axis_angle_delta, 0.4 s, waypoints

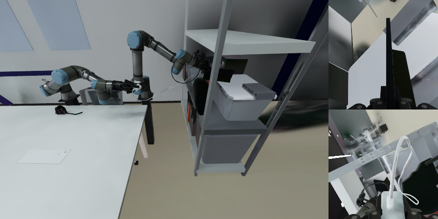R 434 467 313, 0 99 -14, -42 -13 -90, 26. L 222 1057 367, -8 89 -45, 70 -27 -66, 11. Camera 1321 682 716, -83 -2 -56, -1 100 -3

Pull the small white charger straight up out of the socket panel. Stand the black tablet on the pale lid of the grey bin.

right position: -1.7 4.4 0.0; rotation: -0.73 0.46 -0.51 0.2; gripper: 0.0
left position: 0.6 11.3 -1.8; rotation: -0.02 0.03 1.00 11.2; gripper: 0.0
